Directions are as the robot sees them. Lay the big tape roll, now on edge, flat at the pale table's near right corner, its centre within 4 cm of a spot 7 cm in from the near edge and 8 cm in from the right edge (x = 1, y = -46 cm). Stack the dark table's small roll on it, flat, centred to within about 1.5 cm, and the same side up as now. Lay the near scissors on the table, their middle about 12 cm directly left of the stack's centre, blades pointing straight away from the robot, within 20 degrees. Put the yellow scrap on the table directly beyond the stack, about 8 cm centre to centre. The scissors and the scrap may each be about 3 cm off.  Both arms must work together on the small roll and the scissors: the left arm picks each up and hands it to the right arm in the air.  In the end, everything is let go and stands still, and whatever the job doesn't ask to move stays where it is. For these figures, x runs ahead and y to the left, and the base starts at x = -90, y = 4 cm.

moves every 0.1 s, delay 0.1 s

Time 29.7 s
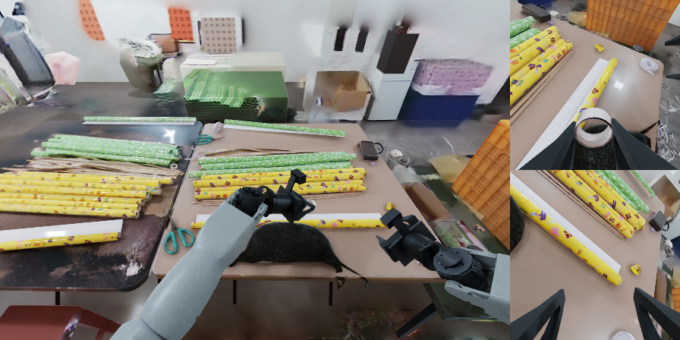C540 R588634350490552585571444543066e667573231 L543631369585542532542483411034e439638264 E500540

R470489499511486494500 L535493502500502496500e520496512
R472489501510486494500 L528492502500502496500
R475489503511486494500 L522493503
R476490505511487494495 L515496502
R476493506510488494495 L509497501
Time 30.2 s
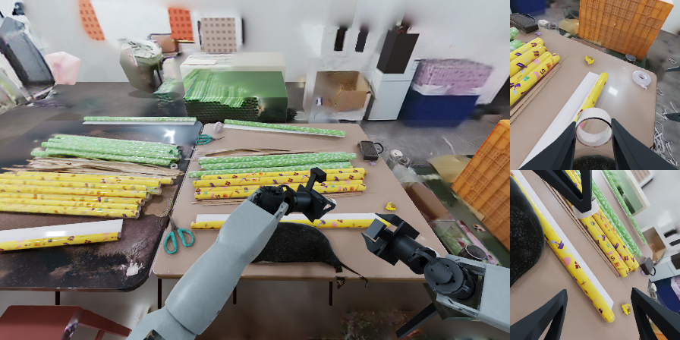C540 R574629350473537589552428546061e666576234 L556629369587539530540481410034e447637267 E500540

R478495512508489495500 L504499501
R480497515506491496500 L502499501e495497504
R484497515505494496500e492514511 Le494496505
R488498509503496497500e494511507 L500498501
R491503506502497498500 L498499502
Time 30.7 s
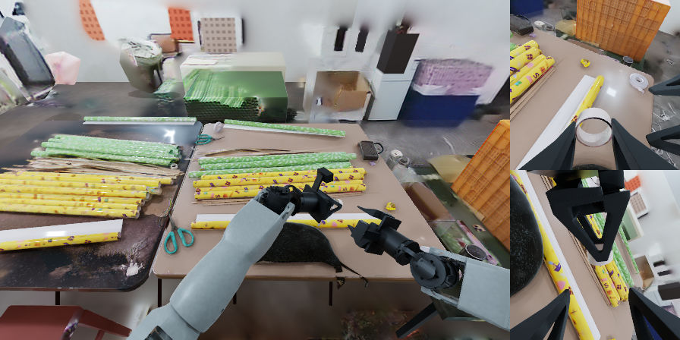C540 R566627356463530588540420544059e664580238 L559629368587539530539481410034e448636269 E500540

R493505506501497498500 L498499502
R495503507501497498500
R494498507502497499500
R495499507503497499500 Le493496504
R495500507502497498500 Le492496505
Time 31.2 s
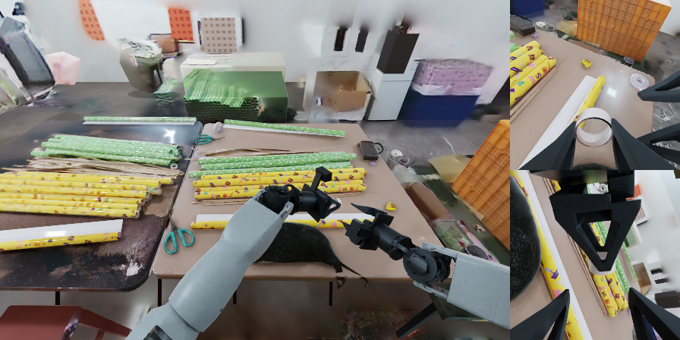C540 R563628359459528587535417544059e662582241 L558629369587538530539480410034e447636269 E500540

R494501506502498498500 L498500501
R495499504
R497500502
hold
hold
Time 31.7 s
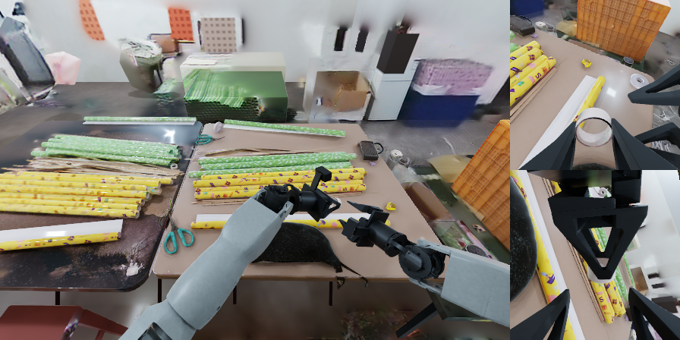C540 R562628361458528586533416543059e661584243 L558629369587539530540481410034e445635270 E500540

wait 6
R497500507499498500500
R494501513498497499500
R492500517498498499500
R492499515
R493500510499499500500
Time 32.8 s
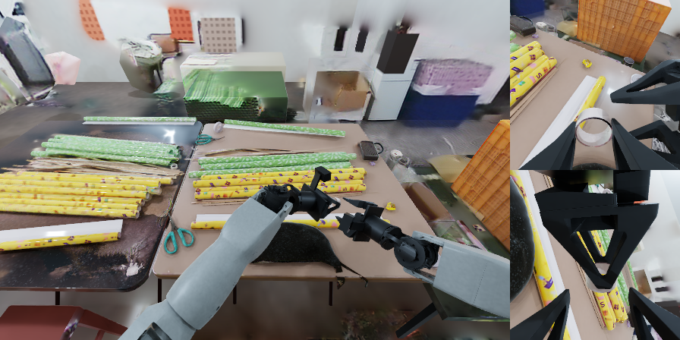C540 R559629366456530585531417546059e659585246 L558629369587539530540481410034e445635270 E500540

R495501508
R497501508
R497501507
R496502505
R497501506
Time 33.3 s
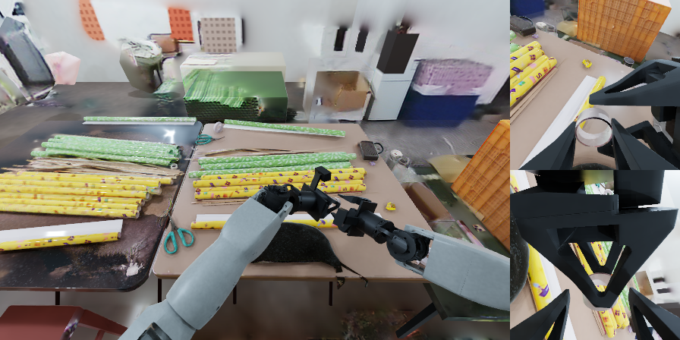C540 R558630369456531584530417547059e657587249 L558629369587539530540481410034e445635270 E500540

R497502506
R498501504500500500495
R498499501500500500495
R499499500500500500490
R500499500500500500490
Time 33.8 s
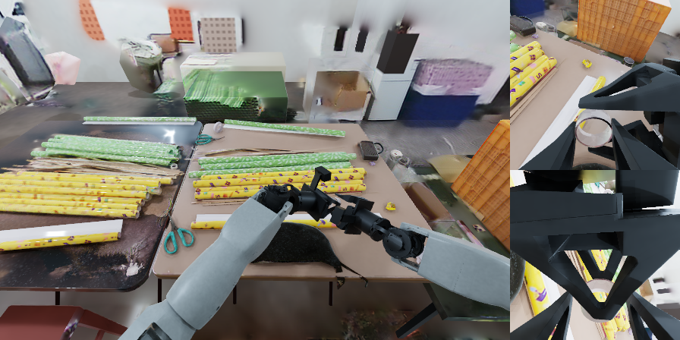C540 R557630371456531584531417547049e656588251 L558629369587539530540481410034e445635270 E500540

R500499500500500500490
R500499500500500500490
R500500500499500500490
R500500500499500500490
R500500499500500500490
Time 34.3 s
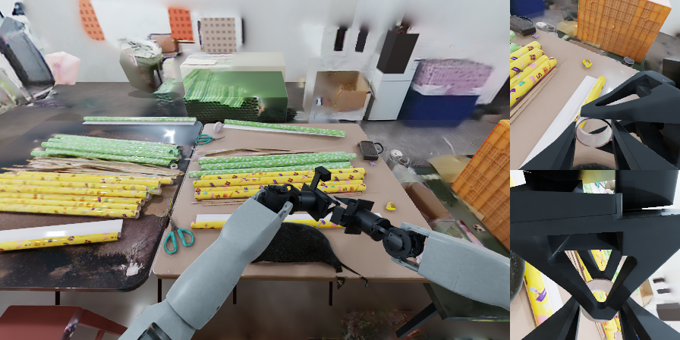C540 R557630371456531584530417547035e656588251 L558629369587538530540481410034e445635270 E500540

R500500499500500500495
R500501500500500500495
R501501500500500500495
R500500500500500500505
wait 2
L500500500500500499514
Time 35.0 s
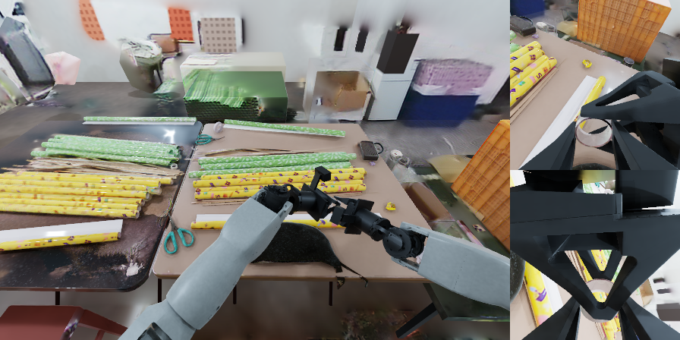C540 R557630371456531584530417547035e656588251 L558629369587538530540481410034e445635270 E500540

L500500500500500499510
L500500500500500500505
hold
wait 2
L493497498
L486494496
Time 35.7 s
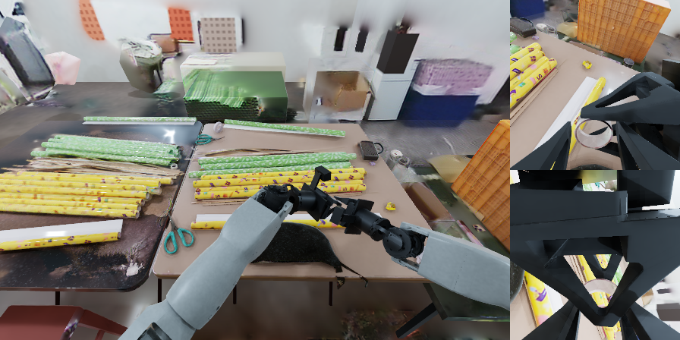C540 R557630371456531584530417547035e656588251 L557629369587538530540481410044e444635269 E500540

L478491493
L473491492
R509503495499502504500 L470495492499499501500
R517506490498505508500 L470499492499497502500e471498491
R528512484496507510500 L470502493499495504500e471498490
